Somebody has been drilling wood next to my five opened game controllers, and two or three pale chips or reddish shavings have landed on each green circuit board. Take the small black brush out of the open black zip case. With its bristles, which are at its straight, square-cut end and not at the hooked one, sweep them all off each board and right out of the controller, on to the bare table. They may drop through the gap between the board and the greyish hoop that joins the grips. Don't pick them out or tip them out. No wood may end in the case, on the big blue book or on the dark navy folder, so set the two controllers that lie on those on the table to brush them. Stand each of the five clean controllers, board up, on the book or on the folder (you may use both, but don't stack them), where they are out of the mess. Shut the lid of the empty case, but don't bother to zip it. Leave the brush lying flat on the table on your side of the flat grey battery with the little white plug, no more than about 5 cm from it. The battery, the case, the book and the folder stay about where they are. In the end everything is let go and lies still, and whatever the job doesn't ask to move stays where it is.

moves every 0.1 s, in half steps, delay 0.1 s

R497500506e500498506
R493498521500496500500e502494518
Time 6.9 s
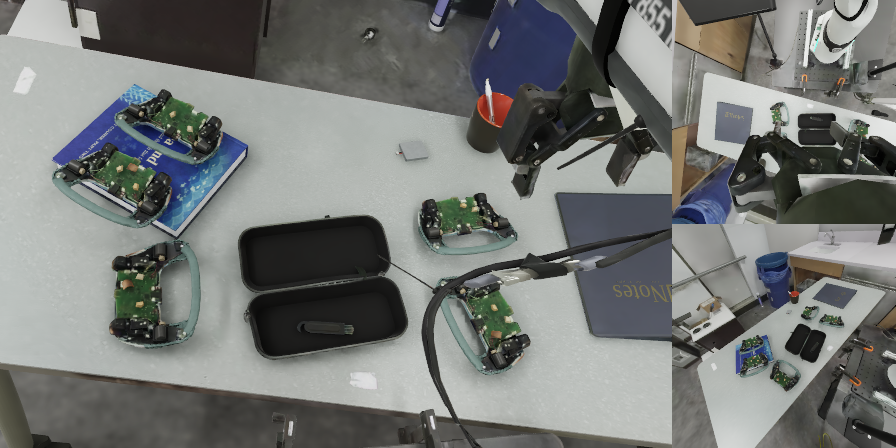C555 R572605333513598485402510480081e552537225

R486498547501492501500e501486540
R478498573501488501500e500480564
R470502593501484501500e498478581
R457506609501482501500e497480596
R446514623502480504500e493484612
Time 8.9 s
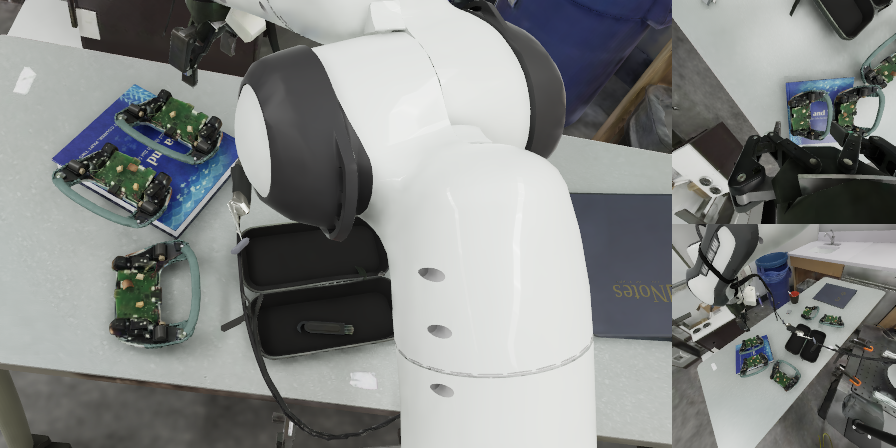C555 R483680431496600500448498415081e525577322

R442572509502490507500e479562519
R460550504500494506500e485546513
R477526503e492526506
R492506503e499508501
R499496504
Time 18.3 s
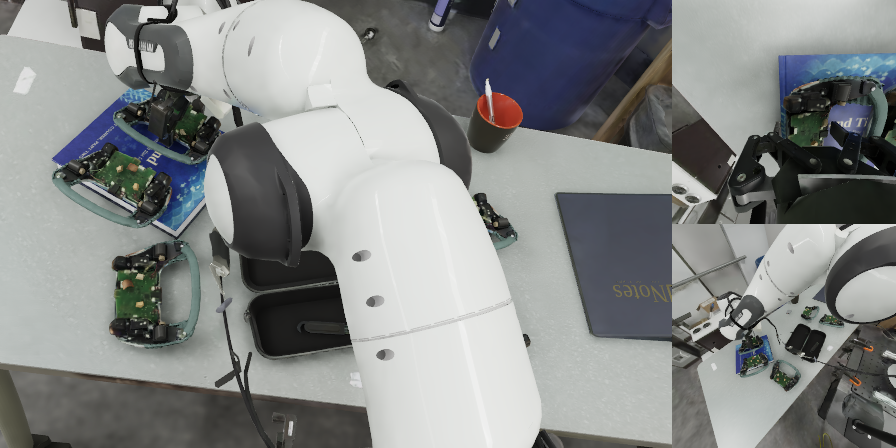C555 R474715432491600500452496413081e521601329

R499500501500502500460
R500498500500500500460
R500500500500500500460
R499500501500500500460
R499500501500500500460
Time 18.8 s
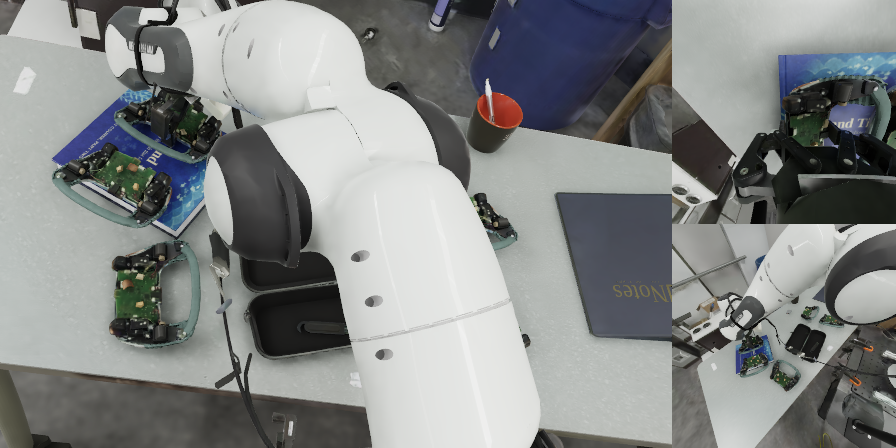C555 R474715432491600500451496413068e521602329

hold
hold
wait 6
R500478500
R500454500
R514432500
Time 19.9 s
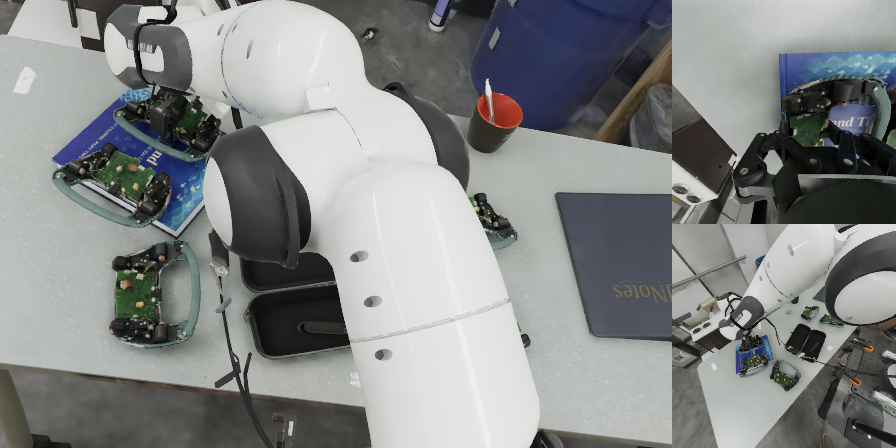C555 R474713432491600501451497413068e521601329

R528430499
R552464506
R568492510500502500490
R574504512
R540496505
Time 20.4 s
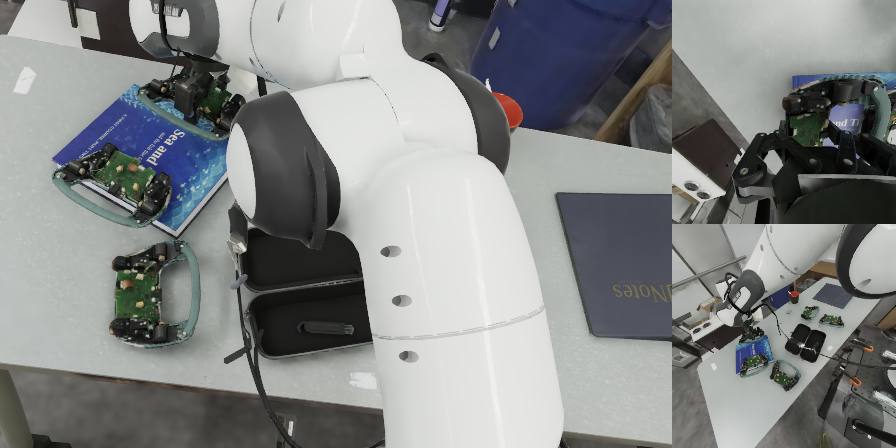C555 R485703435492600501450497413068e525592328

R535492503
R547500506
R575506514500502500490
R553502511
R541500506
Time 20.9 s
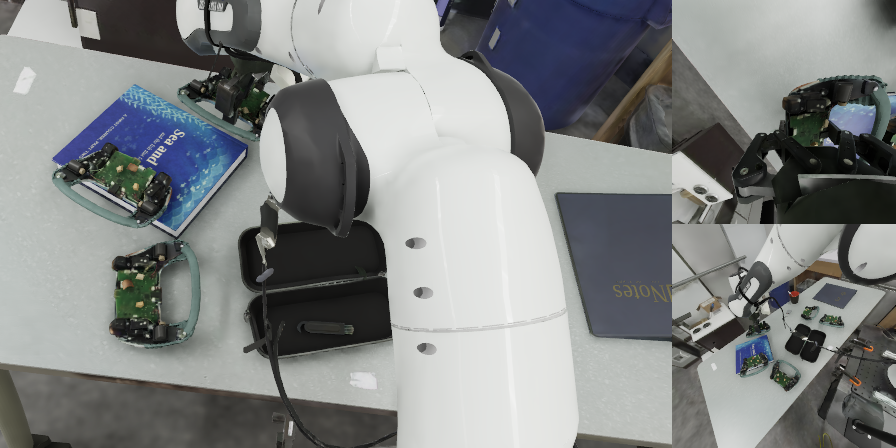C555 R500704438492600501449497414068e531591329

R545502507
R572504514500502500490
R554502510
R541502509
R546502510
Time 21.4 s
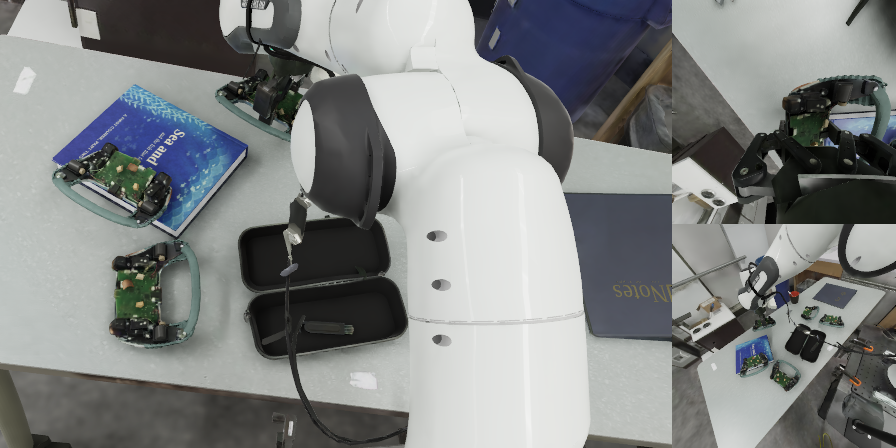C555 R513705440492600501448497414068e537591331

R573504517500502503490
R553502511
R541500509
R544500509
R570504514500502500490
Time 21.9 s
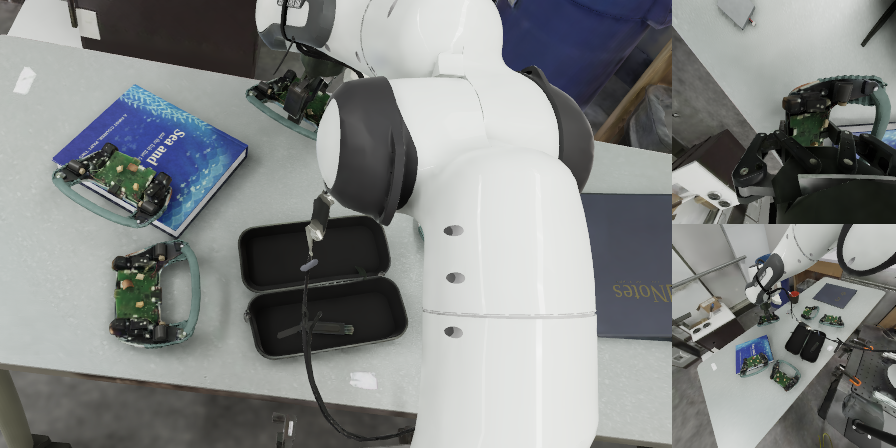C555 R527706443491600502448497415068e542593332

R554502510
R541508509
R543514510
R565520515
R550534511
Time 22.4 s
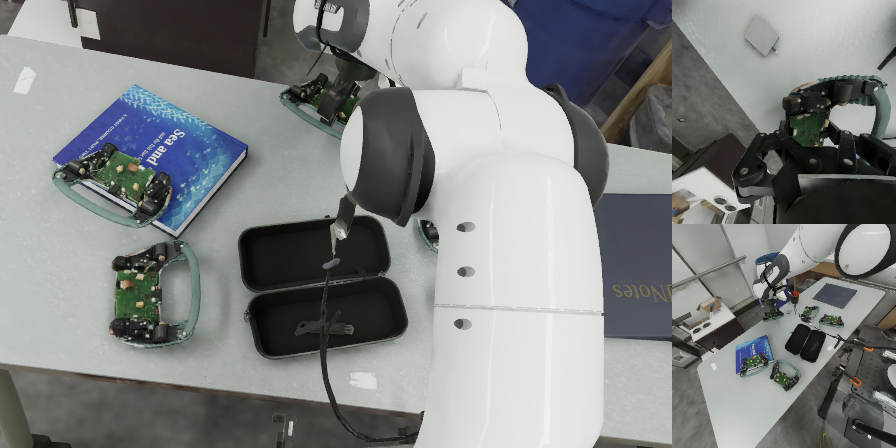C555 R542709446491600502447497415068e548598333

R516538507
R497538503
R504522504
R509514503
R503514500
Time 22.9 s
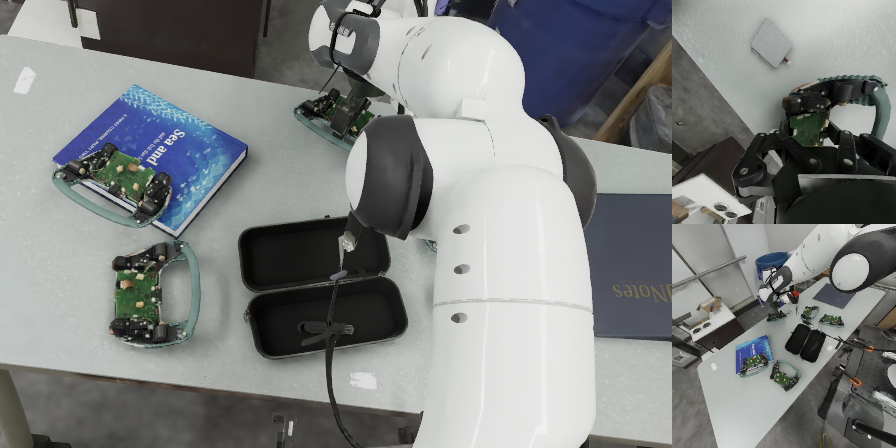C555 R547718448491600502447497415068e551607335

R499518499
R499514501
R500510503
R501510501
R500512500
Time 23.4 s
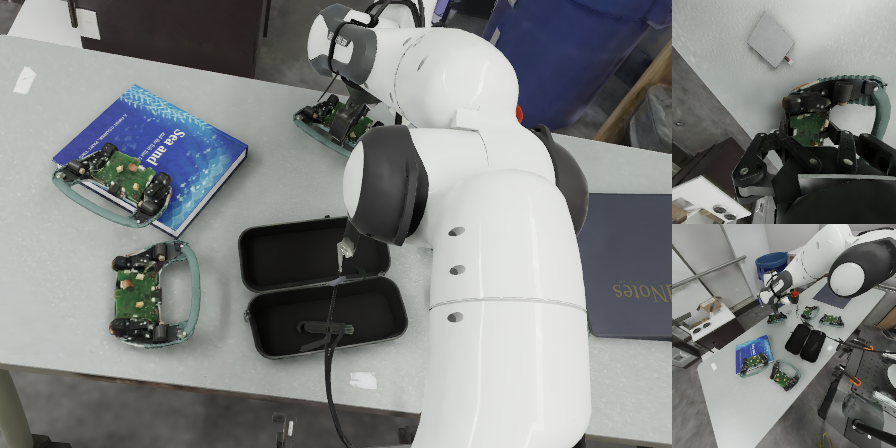C555 R547722448491600502447497415068e551611335

R500510500
hold
hold
hold
hold
R501502499500502500514
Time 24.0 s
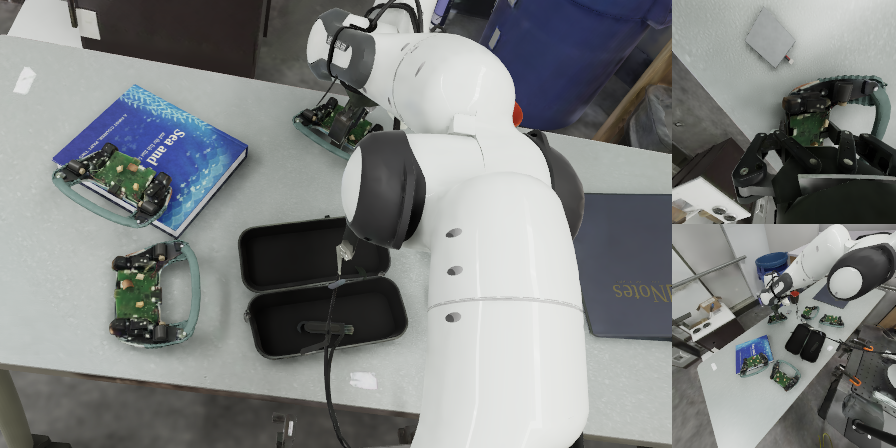C555 R547724448491600502447497415068e551612335

R501502499500502500514
R501502499500500500514
R501498501500500500508
R500494503
hold
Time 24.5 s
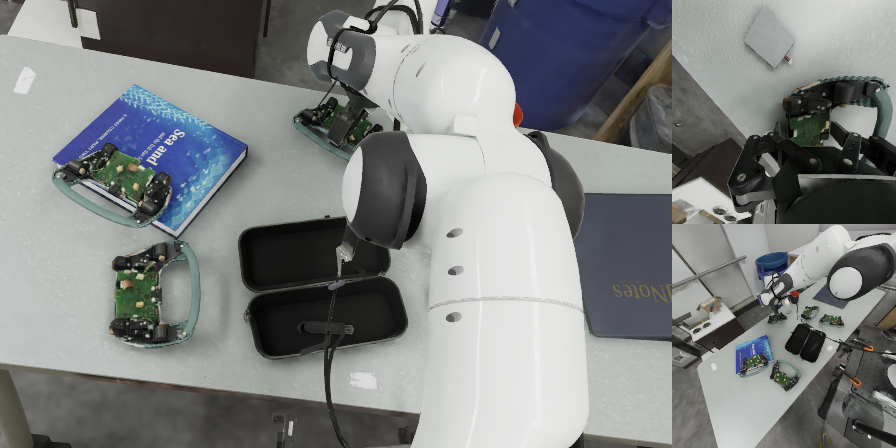C555 R547724448491600502447497416081e551613335

hold
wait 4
R500484500
R500468500
R500442497
R500428494
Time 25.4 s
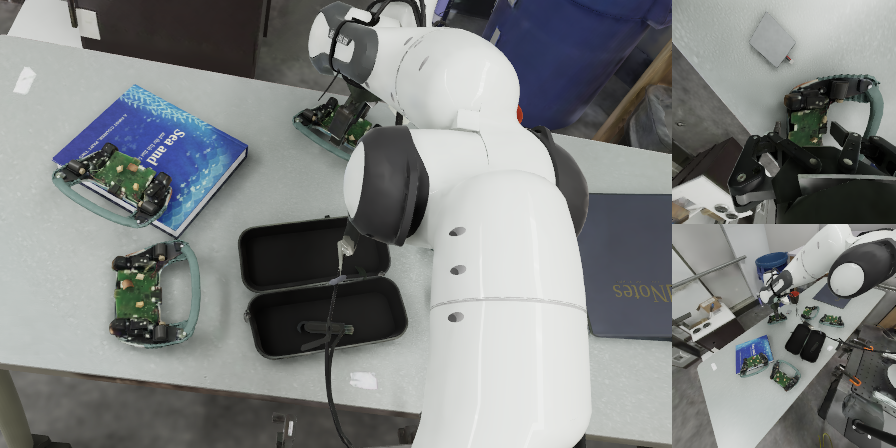C555 R547721448491600502446497416081e551611335

R501422493
R503424494
R501458496
R501490496
R500512497
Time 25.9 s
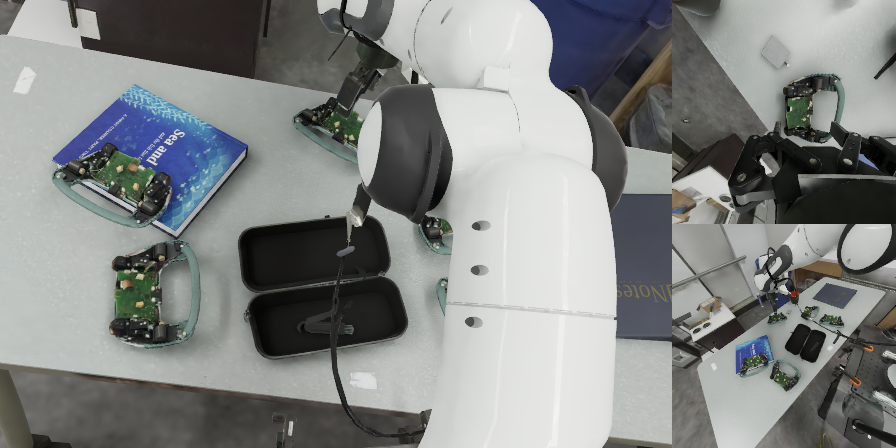C555 R547703448491600501446496416081e551596333

R501506501
hold
hold
hold
hold
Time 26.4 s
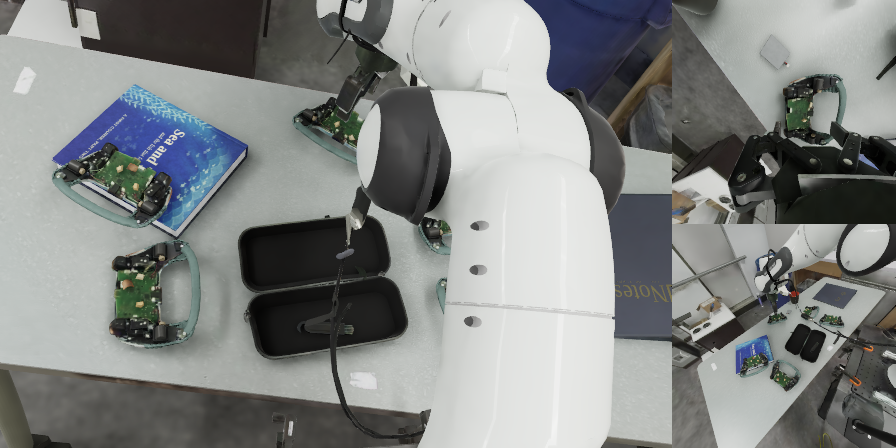C555 R547704448491600502446496416081e550596333

R477498495e490492499
R418492482499500499500e469476495
R336484460496500496500e440458487
R272478432494498494500e420442477
R247474403494496494500e413434467
R251474376497496494500e417430457
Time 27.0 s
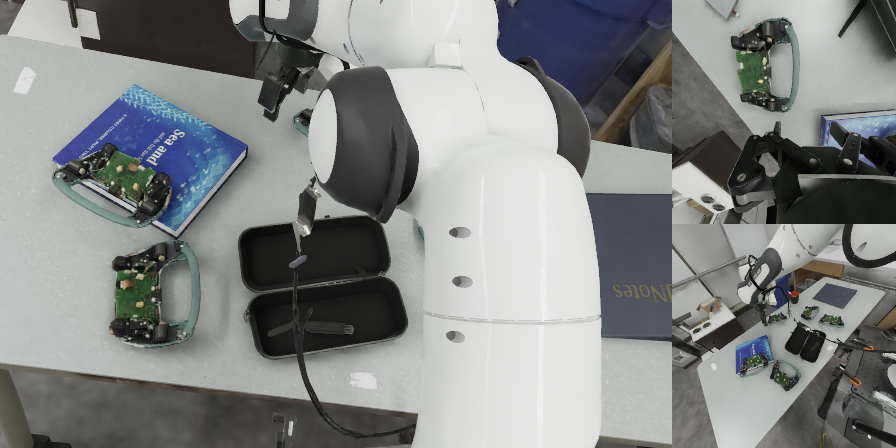C555 R509700437493600497448494415081e538588329

R270472359500494494500e427432449
R304474358501494493500e438440449
R360480380501494496500e457456459
R423490430e478476476
R480498478e498490493
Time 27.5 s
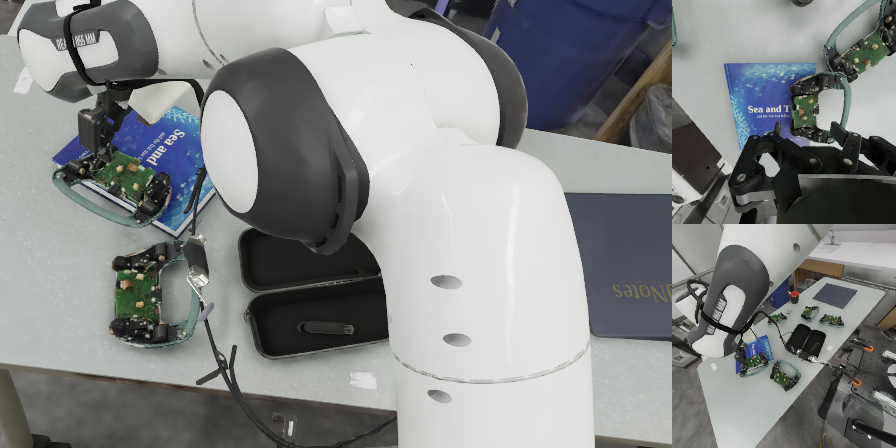C555 R456694403498600496453496412081e520574318

R507502504
R503500506
R494500500
R494500500
hold
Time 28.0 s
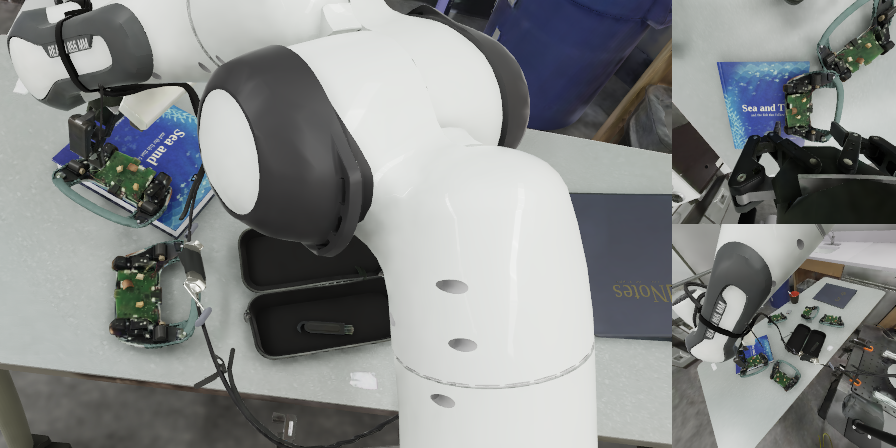C555 R456693401498600497453496412081e520573317

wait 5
R507526496501500499500
R514552491
R513568493
R507554498
R503536500
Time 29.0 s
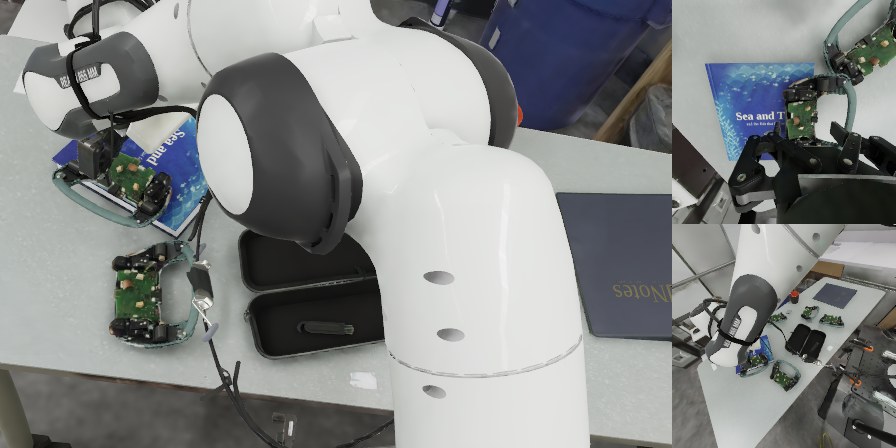C555 R458704400498600497452497412081e519577319

R501522499
R500522500
R500520503
R500520503
R500518503
